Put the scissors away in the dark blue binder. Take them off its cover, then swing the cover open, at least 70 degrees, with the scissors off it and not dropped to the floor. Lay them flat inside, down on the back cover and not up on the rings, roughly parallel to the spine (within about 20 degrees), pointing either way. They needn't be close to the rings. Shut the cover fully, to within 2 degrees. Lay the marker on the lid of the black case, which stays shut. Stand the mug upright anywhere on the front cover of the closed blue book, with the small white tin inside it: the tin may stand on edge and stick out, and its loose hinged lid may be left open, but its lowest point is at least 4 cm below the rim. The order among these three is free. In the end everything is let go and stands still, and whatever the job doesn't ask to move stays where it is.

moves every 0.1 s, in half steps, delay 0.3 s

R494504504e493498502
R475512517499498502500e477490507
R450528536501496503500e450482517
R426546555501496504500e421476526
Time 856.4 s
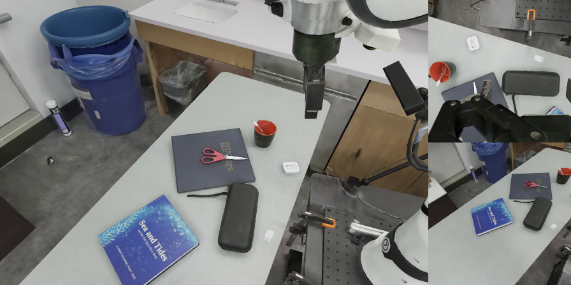C547 R550587357520598506481510402082e639518294

R411562569502496505500e403476537
R401578580502494507500e389482547
R396596587502492507500e379490558
R398616594501492509500e371502568
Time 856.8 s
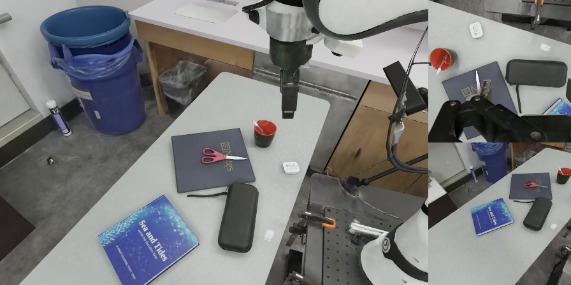C547 R541593363518598507483511402082e632515297

R405632599501492509500e371518576
R417644596501492511500e377532583
R429652592502492511500e386546586
R444656584502494511500e399558586
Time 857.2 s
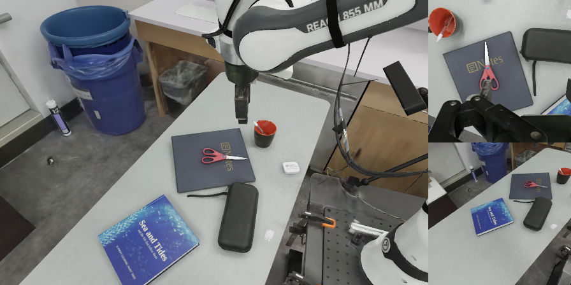C547 R518617384512599510488511401082e604514311

R456654574501494509500e410566584
R468644563501496509500e425570578
R481624550501496509500e444566565
R492602537501496509500e461556552
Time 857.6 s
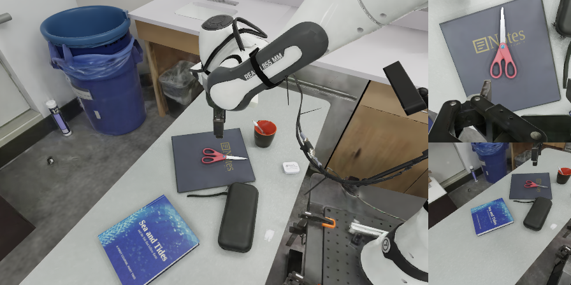C547 R505650402505599512492512401082e581524328

R495574526500498506500e473544537
R495542513e484526522
R495512502e496508507
R496496499
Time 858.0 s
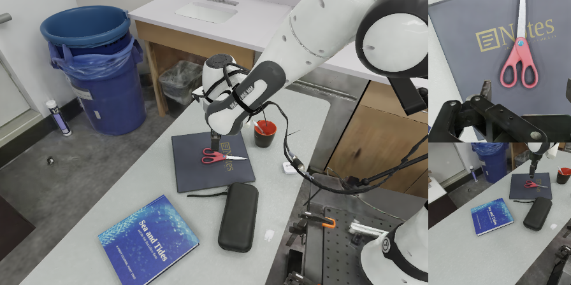C547 R502673411499599513494513401082e570536341

hold
hold
hold
hold
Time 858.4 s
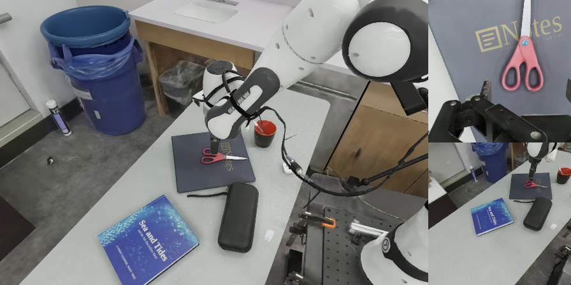C547 R501679413498599513494513401082e567539343

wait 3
R513522500502500501485
R525544500502500501485
R531562502502500501472
R528560505502500501481
R515540505502500501482
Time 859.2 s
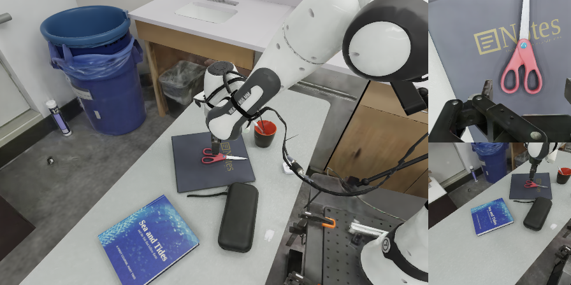C547 R503681412498599513494512401075e567540344

R507528504502500501487
R500522506500500500495
R497524508
R497524508
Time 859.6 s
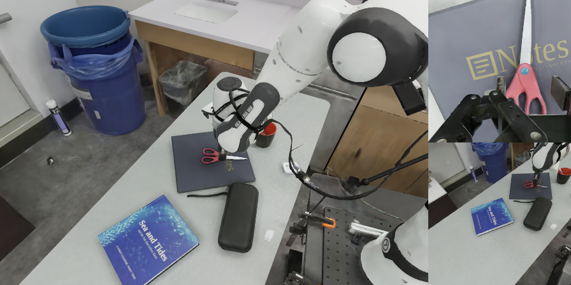C547 R508692413498599513494513401051e565545347

R496524505
R497514503502500501460
R496506505502500501460
R499500504500500500460
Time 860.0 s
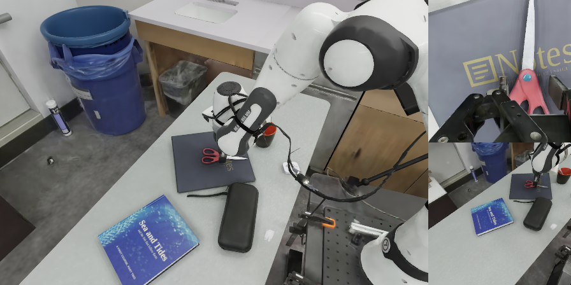C547 R509696413498599513494513401048e564547349

R501500503500500500463
R501500503500500500466
R499500502500500500466
R499500502500500500466
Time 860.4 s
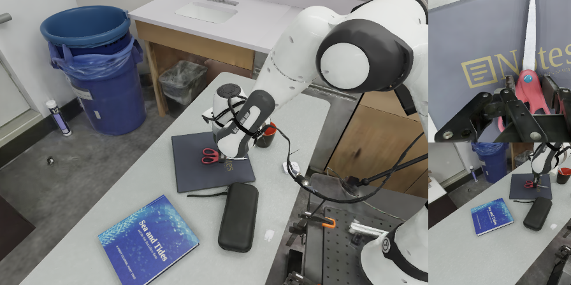C547 R508697413498599513494513401033e563548349

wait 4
R500470500
R500440500
R503428497
R504440495
R501476496
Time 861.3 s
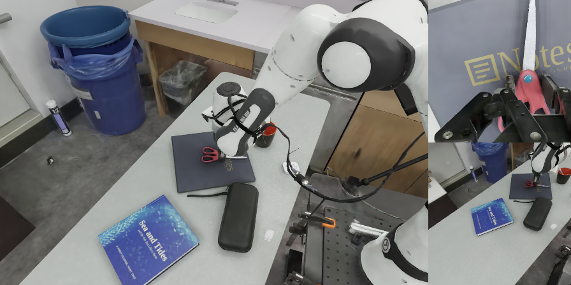C547 R508694414498599513494513401033e564547349

R501494496
R501504496
hold
hold
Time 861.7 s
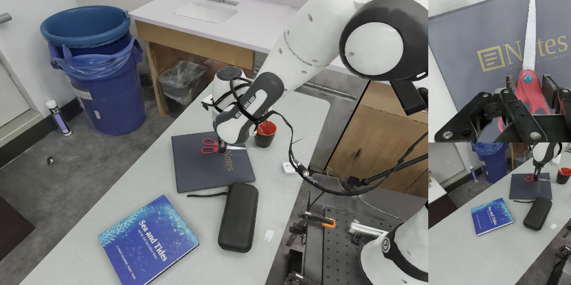C547 R508684414498599513494513401033e568540345

R485500476e497496490
R456502411497494501490e486488466
R425502322493488502490e473474430
R419500247491486501490e472464397
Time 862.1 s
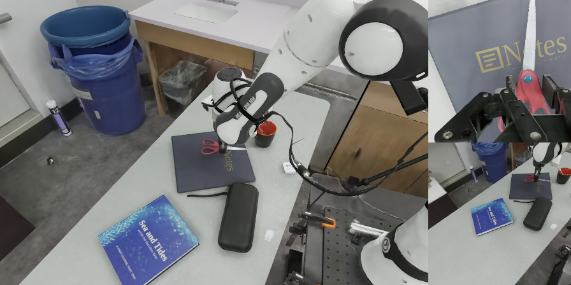C547 R508684413498599513494513401033e567540344

R442498212490484499490e480460384
R482500206491482497490e496460382
R518500229491484497490e510464391
R544500270493486496490e519468407
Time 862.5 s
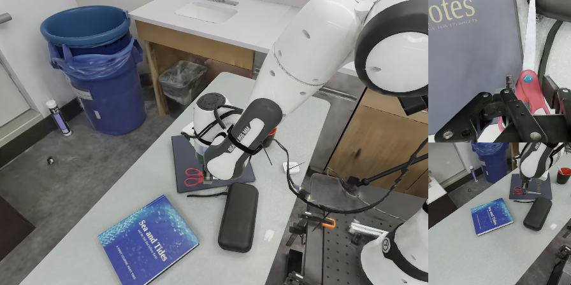C547 R493685373497600507504507400033e563536330

R551500331497490497490e521476431
R536498407499494497490e517486462
R515498474e508494488
R502498505
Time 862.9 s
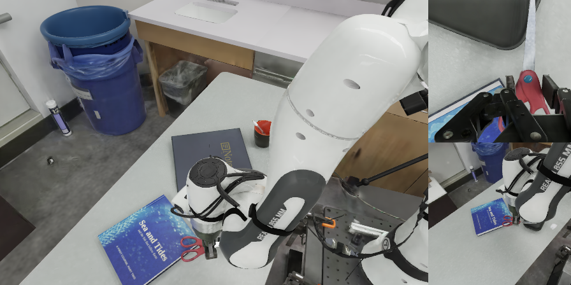C547 R497686318500600500516500401033e564529309

R500500506
hold
hold
R503526499
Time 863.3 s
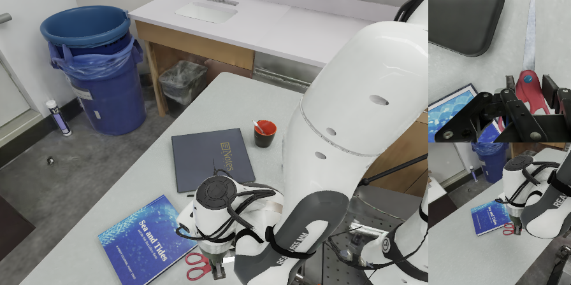C547 R500686311500600500518500402033e565528305

R503548499
R498546499
R496534501
R496522499
R500528500
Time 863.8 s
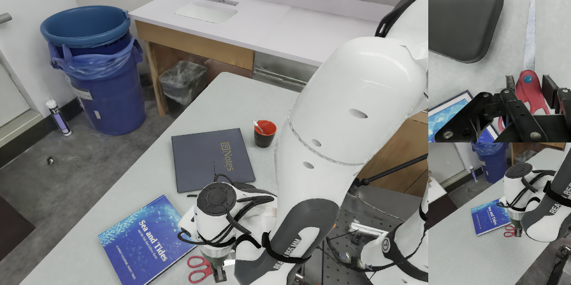C547 R501692310501600500518500402033e562531305

R498526499
R498518499
R498510499
R498512499
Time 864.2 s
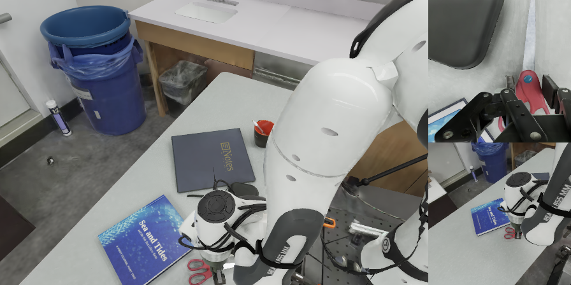C547 R501697311501600500518500402033e557535306

R498514499
R498516499
R498514499
R498506499
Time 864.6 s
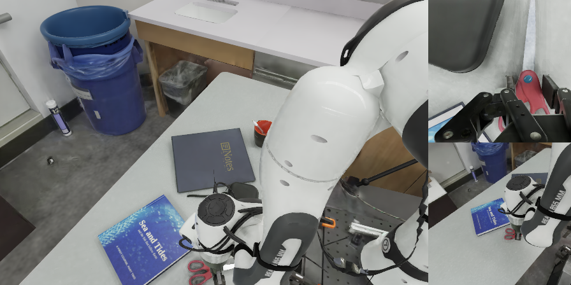C547 R501700311501600500518500402033e555537306

hold
hold
hold
R501500498502502501515
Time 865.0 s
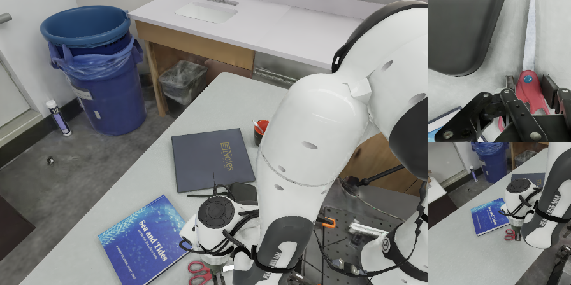C547 R501702311501600500518500402033e553539306

R501500498502502501515
R500500500500500500515
R501500503500500500510
hold
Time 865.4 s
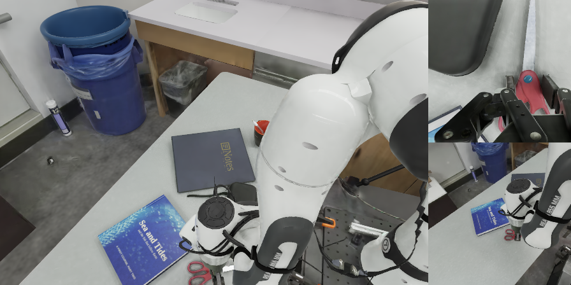C547 R500702310500600500517500402035e553539306

hold
hold
hold
hold
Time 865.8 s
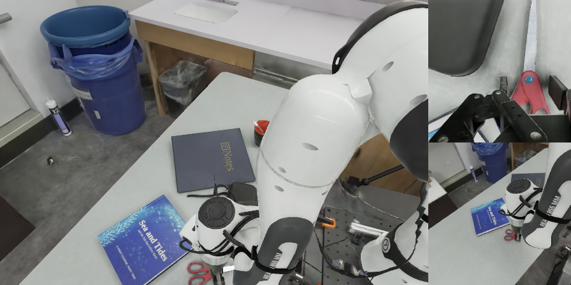C547 R500702310500600500518500402048e553539306

hold
hold
hold
R500480500500500500507
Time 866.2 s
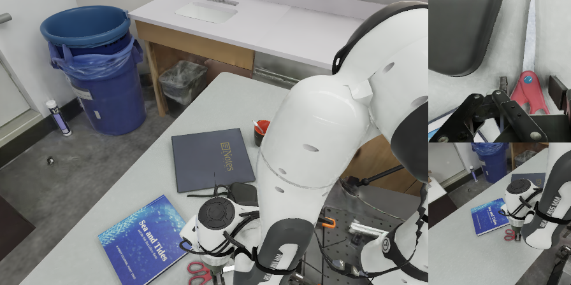C547 R501702310500600501517501402048e554538305

R500460500500500500507
R502454501501500498532
R502464501501500498527
R500486500500500500525
R502496501500500500516
R502502501500500500509
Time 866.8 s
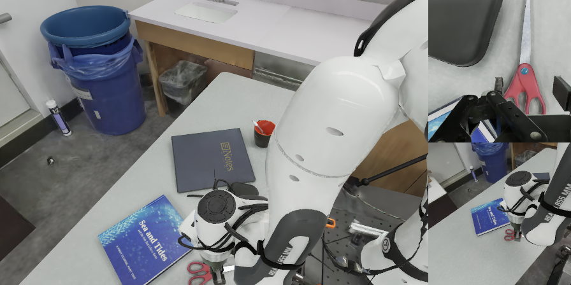C547 R500695310500600501518501402061e558534305

hold
hold
R496500511e500500506
R488492540500504500500e502500520
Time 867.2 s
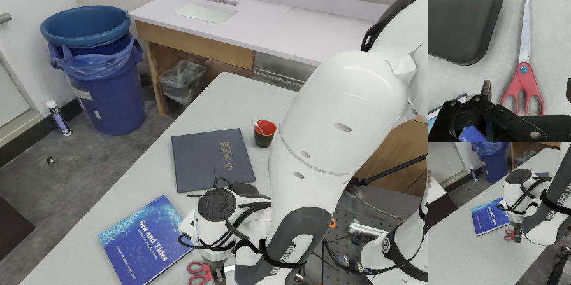C547 R501694310500600501518501402082e559533305

R479484586500508500500e505498540
R478474632500512500500e512496559
R484466666502514501500e520494570
R498458692502514501500e529492577
R518454713504516501500e538492581
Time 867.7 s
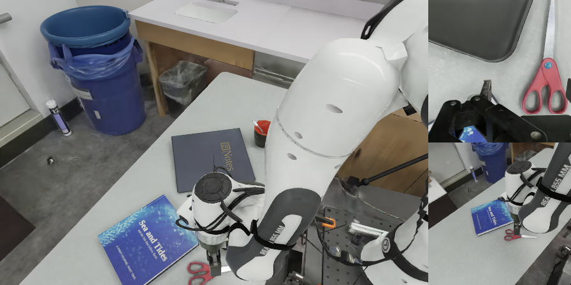C547 R498692323499600501513501401082e560532310

R545448729504518501500e549492580
R574446730504518499500e555492576
R598442721503518497500e562492567
R618442707503518497500e562494559
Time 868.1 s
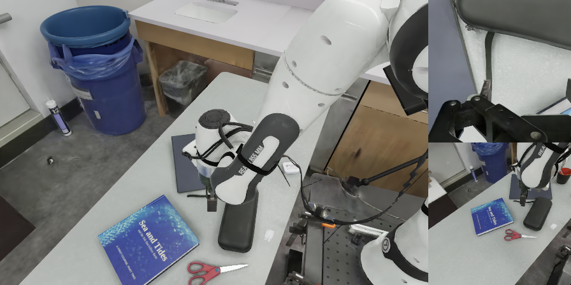C547 R500683366498600504500504400082e567531326

R630446682503516497500e562494548
R631452650503514499500e557496538
R617460616503512497500e550496527
R589470579501510498500e536498519
